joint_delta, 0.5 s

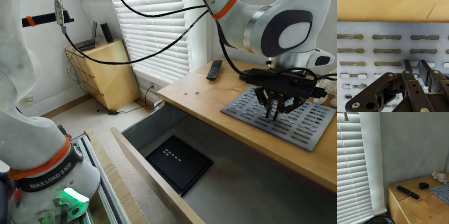R joints -31 35 10 -106 -9 140 -21, 595 -239 23, 0 0 -100, -7 100 0, 19. Camera 121 -403 407, 40 69 -60, 79 -60 -16

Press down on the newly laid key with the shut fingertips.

R499492501494501499503482
